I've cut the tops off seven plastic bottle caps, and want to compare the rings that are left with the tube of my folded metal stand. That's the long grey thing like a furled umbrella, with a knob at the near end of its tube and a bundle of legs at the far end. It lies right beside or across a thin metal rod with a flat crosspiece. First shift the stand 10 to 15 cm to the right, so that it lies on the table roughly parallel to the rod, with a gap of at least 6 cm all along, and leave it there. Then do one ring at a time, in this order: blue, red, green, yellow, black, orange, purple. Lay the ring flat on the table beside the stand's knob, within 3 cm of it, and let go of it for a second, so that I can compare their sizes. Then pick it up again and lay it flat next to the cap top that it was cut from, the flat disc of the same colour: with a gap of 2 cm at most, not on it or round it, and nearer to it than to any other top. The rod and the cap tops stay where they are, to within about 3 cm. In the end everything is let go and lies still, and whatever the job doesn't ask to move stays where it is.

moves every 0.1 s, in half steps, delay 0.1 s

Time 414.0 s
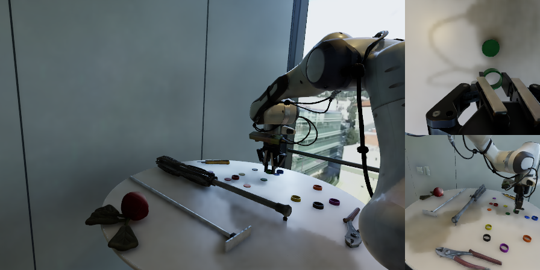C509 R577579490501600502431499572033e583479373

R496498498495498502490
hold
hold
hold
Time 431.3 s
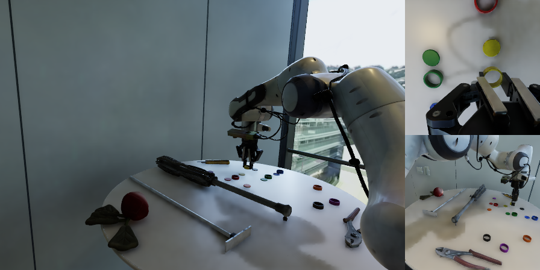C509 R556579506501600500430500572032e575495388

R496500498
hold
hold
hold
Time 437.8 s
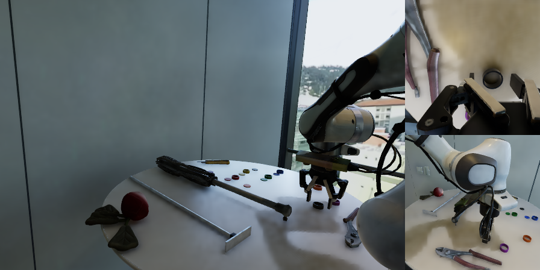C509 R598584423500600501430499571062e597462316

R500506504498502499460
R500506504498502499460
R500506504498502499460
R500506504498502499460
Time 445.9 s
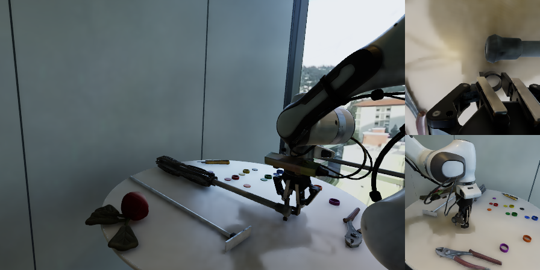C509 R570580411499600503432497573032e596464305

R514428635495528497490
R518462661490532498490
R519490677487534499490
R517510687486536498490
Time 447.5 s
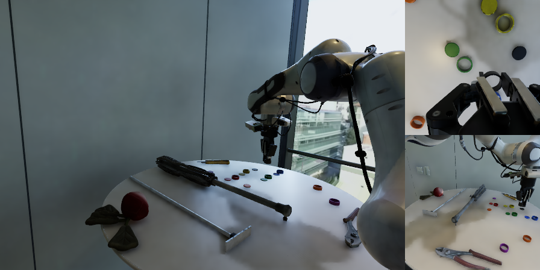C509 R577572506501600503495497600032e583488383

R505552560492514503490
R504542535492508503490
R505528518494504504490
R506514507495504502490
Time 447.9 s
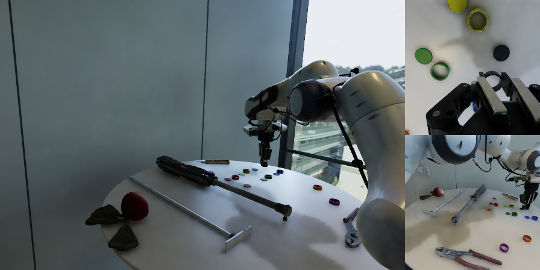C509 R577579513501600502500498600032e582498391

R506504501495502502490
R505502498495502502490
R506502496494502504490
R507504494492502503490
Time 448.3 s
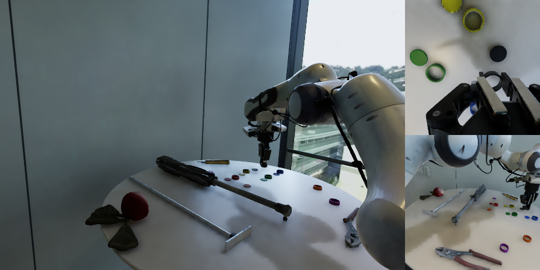C509 R576579514501600503501497600032e582500392

R505506494492500503490
R505506498
R504506500
hold
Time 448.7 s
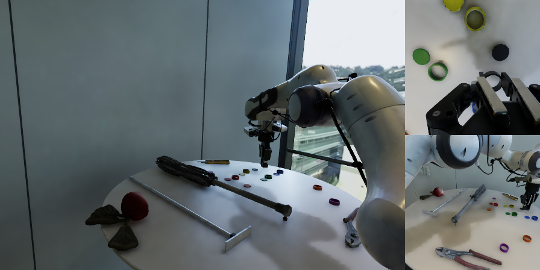C509 R577579513500600500502500600032e582501393

hold
hold
hold
hold
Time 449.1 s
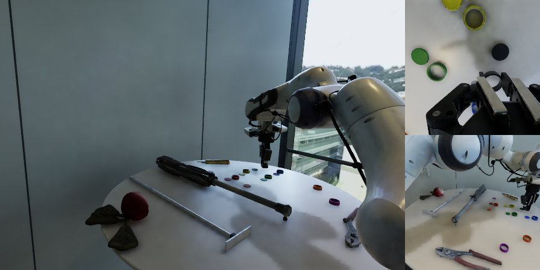C509 R577579513500600500502500600032e582502394

hold
hold
R497500501
R496500505
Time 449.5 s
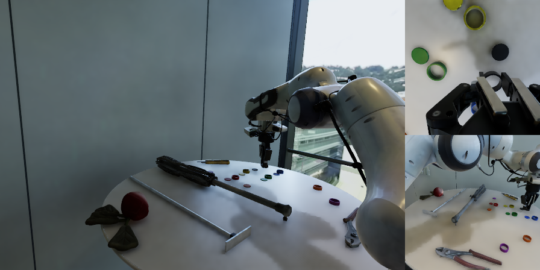C509 R577579513500600500501500600032e582502394

R494508508
R492518512
R492530512
R493536510
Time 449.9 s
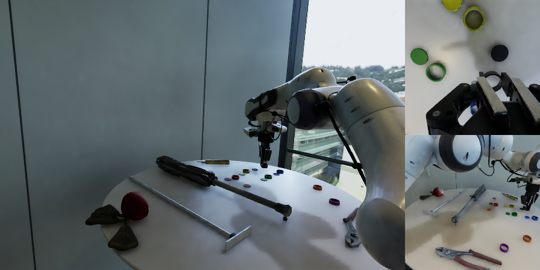C509 R577581514500600499501501600032e582503394

R496532509
R496524509
R497512512
R496506514
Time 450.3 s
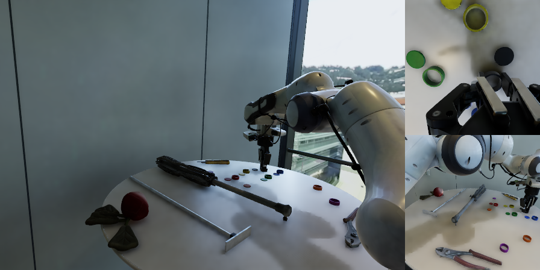C509 R577585513500600497501503600032e582505395

R496504514506502501519
R496504514506502501519
R496504514506502501519
R496504514506502501512
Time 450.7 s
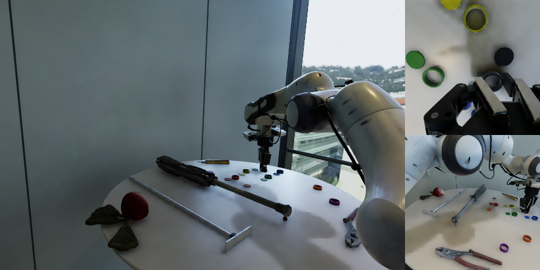C509 R577585514500600498501502600049e582505395

R498492510
R498478504
R502450496501498498500
R505426489501494498500
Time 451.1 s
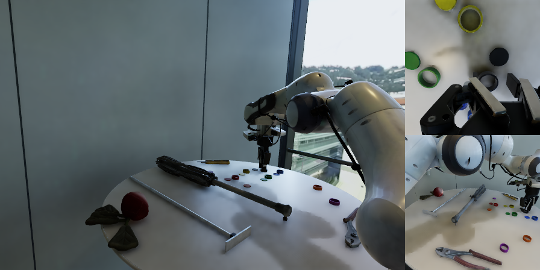C509 R576583516500600500501500600051e582504395

R525420461498482499500
R545426433496470498500
R574448398495460497510
R592470369493452497510
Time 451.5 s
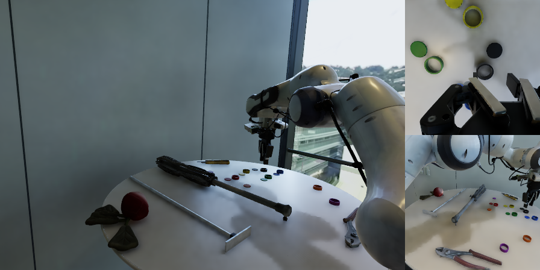C509 R580573513499600502489498599055e584498391

R606486349495448496507
R607494336497446496500
R604496328498446495500
R602496324500446496500
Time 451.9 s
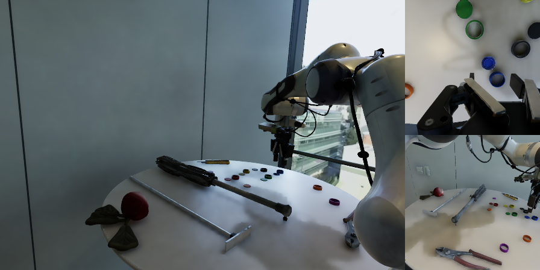C509 R596572497498600500465499593061e589483378

R599496325500446496500
R598496327500446496500
R588502345500450496500
R578508362502456496500
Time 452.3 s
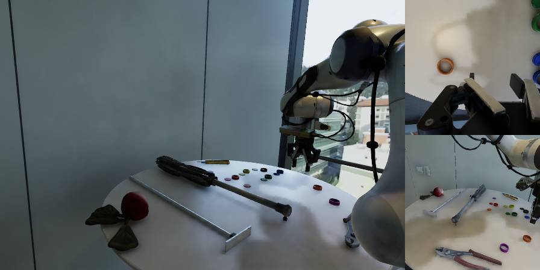C509 R611572476498600499442499581061e593473364

R553518397503466495500
R533526425503476495500
R517522450501484494500
R508516468501490494500
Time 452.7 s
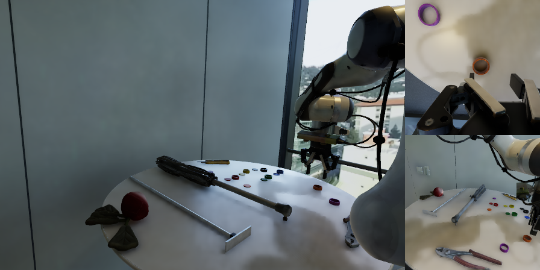C509 R617576465497600500432498574061e595468356

R509506480501494494500
R509500485501494494500
R509496485501494494500
R509494485501496494500
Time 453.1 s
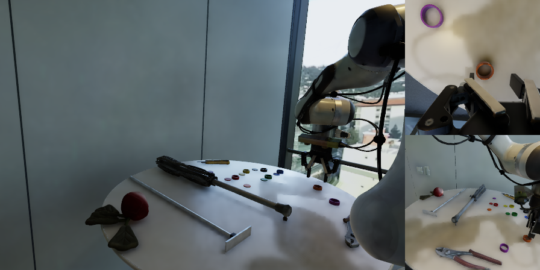C509 R617577465498600500431499573061e595468355

R509494485501496494500
R509494485501496494500
R507494485
R504496491
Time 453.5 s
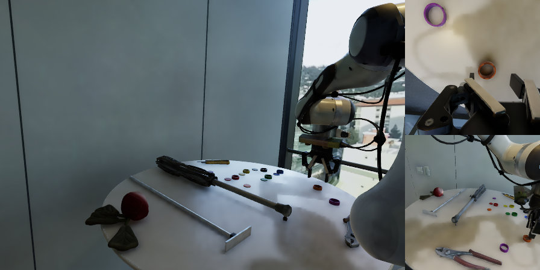C509 R618577464500600500430500572061e595468354

R501498494
hold
hold
hold
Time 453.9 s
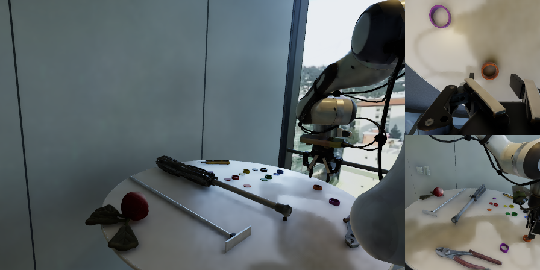C509 R618576462500600500430500571061e595467353

R500502504
R500500504
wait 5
R500508504
R500514504
R500530504
R501542503
R500548500
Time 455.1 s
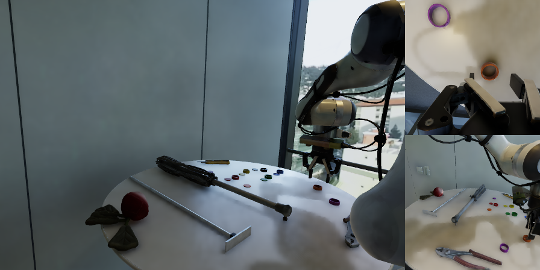C509 R619578463501600500430500571061e595468354

R498548499
R498536499
R496524498
R496514498
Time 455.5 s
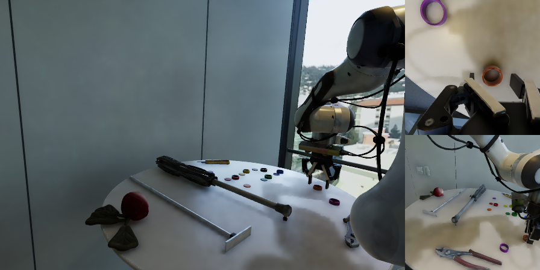C509 R619584463501600500430501571061e595469356

R496508498
R496506498501502503460
R496506498501502503460
R496506498501502503460
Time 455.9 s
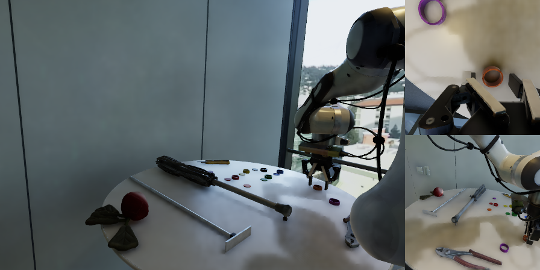C509 R619585463501600500430501571047e595469356

R496504498501500503460
R496502500501500503462
R496502500499500502467
R496488498499500502467
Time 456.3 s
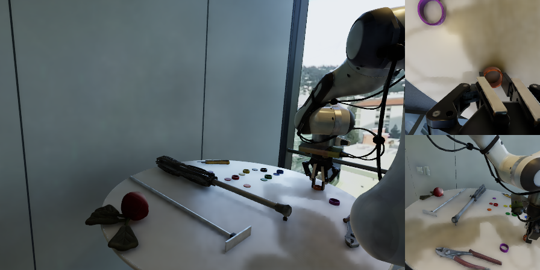C509 R619585463501600500430500571033e595469356

R496474498499500502467
R489444490
R484414482
R459402450
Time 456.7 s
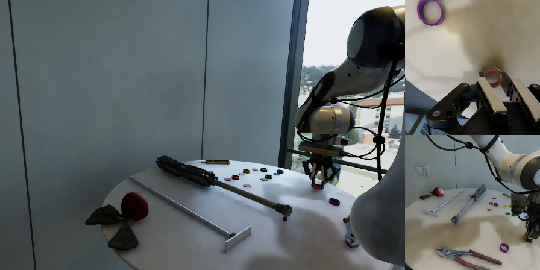C509 R618582463500600501430499571033e594468353

R438400420
R415426388
R402452364
R398472349495500496490
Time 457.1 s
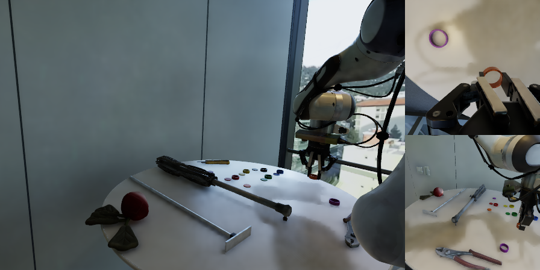C509 R606571454497600502430497571033e593464341

R401484343496500494490
R405486343497500492490
R408486347499500493490
R413486351500502491490
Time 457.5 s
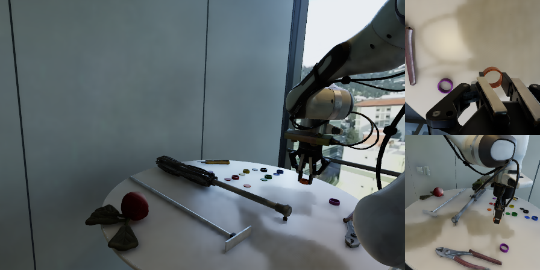C509 R589570435497600500430498571033e592462322

R414486352500502491490
R426486366501502494490
R434486381501502494490
R455486411
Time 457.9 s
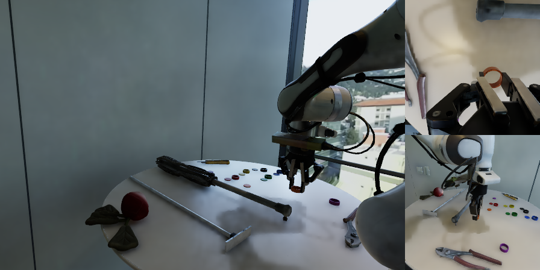C509 R575570417499600500429499570033e593464305

R473486435
R490488460
R499490473
R501490483
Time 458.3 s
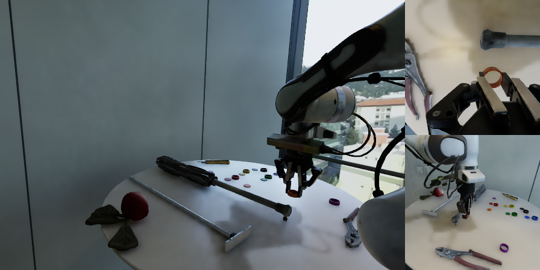C509 R571570410499600502429498570033e594466297

R502490486
R501490487
R501490487
R502488490
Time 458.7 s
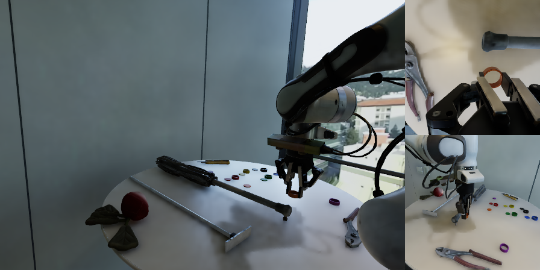C509 R571570409499600501430499571033e594467296

R503490495
R504492500
R504496502
R505498504
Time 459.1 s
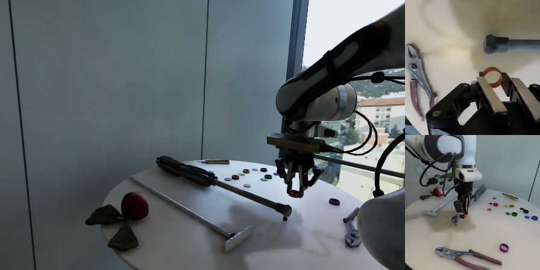C509 R571569408500600500430500571033e594467294

R505500504
R503500504
hold
hold
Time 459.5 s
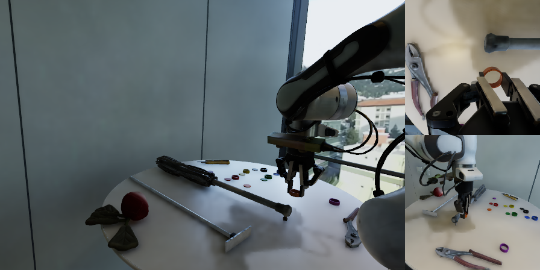C509 R571568408500600500430500572033e594467295

hold
hold
hold
hold
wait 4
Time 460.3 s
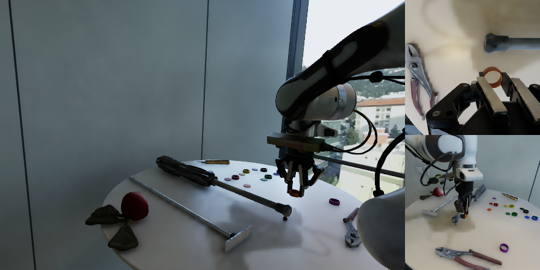C509 R571569408500600500430500572033e593467295

R502508501
R502516501
R502538501
R501558503
R501572503
R500578504
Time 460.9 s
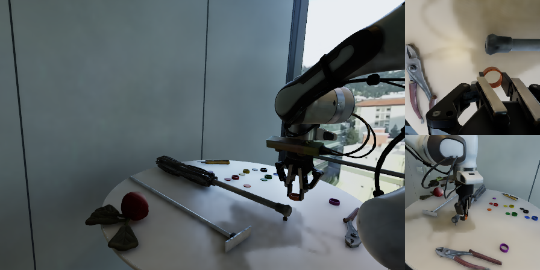C509 R571574408500600498430502572033e593466298

R499570502
R499560502
R497544501
R496530500506500501490
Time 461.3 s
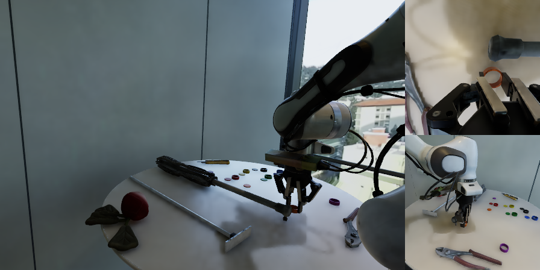C509 R571582408501600497430502571033e592464303

R497518501506500501490
R496512503506500501490
R496508503506500501540
R496508503506500501540
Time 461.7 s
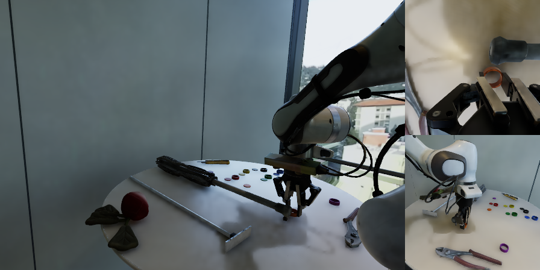C509 R571584408501600497430503571033e592464304

R498508504506500501540
R498508504505502503534
R499508502505502503525
R498506499504502502516
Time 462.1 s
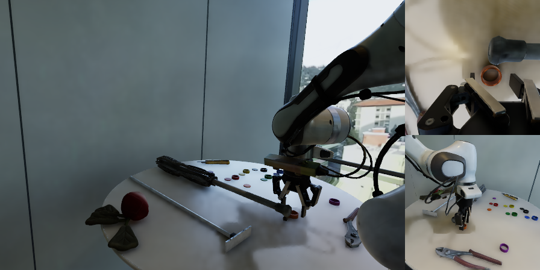C509 R571584408501600499430501571069e592464304

R499502497502502501506
hold
hold
R498496499
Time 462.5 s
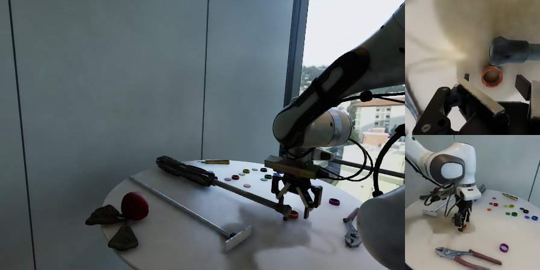C509 R571585408501600500430501571075e592464304

hold
hold
hold
hold
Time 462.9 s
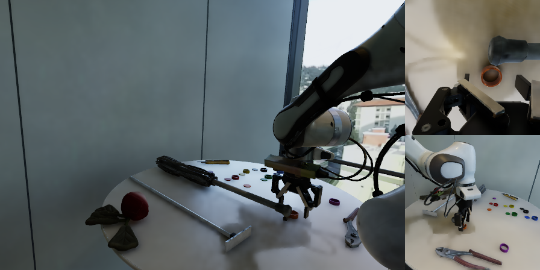C509 R571585408500600500430500572075e592464303

hold
hold
hold
R498502499500500500460
R498504499500498500460
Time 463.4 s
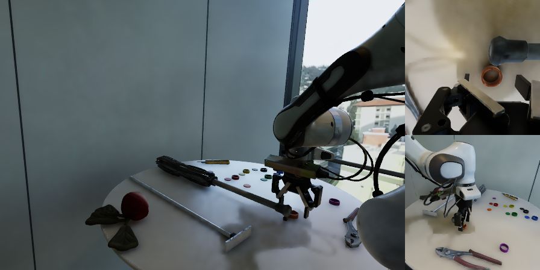C509 R571585408500600500430500572071e592464303

R498504499500498500460
R500502500500500500460
R499502502500500500460
R499502502500500500460
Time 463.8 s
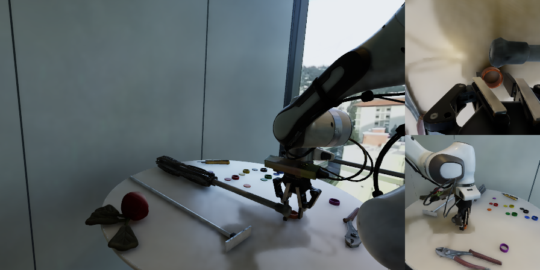C509 R571585408500600500430500572033e592464303

R499502502500500500467
R499502502500500500467
R501486503500500500467
R500472504
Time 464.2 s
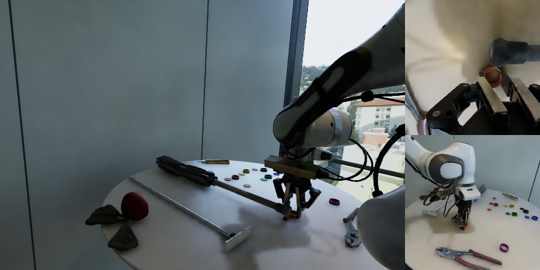C509 R571585408500600500430500572033e592464303

R503444528
R504420548
R503418588
R502426620
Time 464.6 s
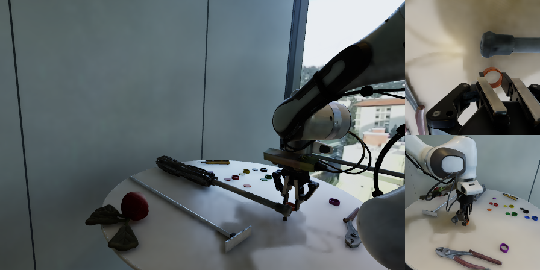C509 R570577414499600503431497572033e592464305

R492456646492498498490
R484486662488498497490
R475506672487496494490
R469516675487496494490
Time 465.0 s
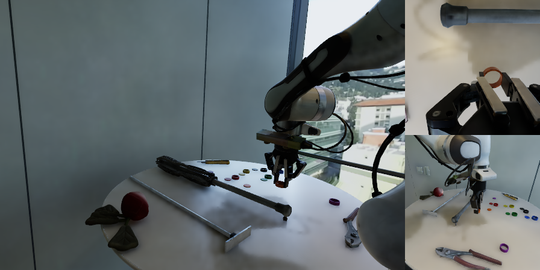C509 R566569434497600505431494572033e590463320

R461516674487496494490
R454514670490498493490
R455524653490498493490
R456534636491498491490
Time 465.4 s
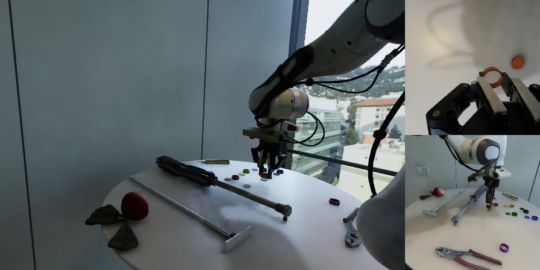C509 R558571457496600504431495572033e586465343

R471544599491498491490
R484548572493500492490
R498538541493500492490
R506526525494500493490
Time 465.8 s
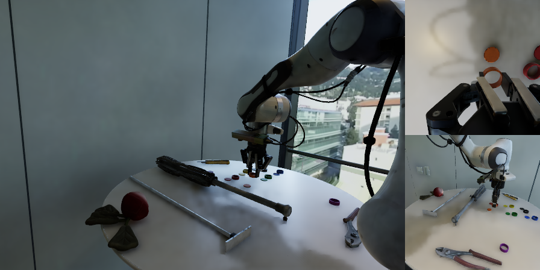C509 R553578469497600502431497572032e583469357

R511512514497498492490
R511504510497498492490
R512500508497498492490
R512500508496500494490
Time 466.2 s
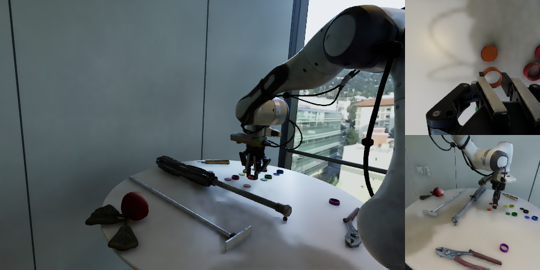C509 R553579470497600501430497572032e583470360

R513502506496500494490
R513502506496500494490
R512504503496500494490
R507502503
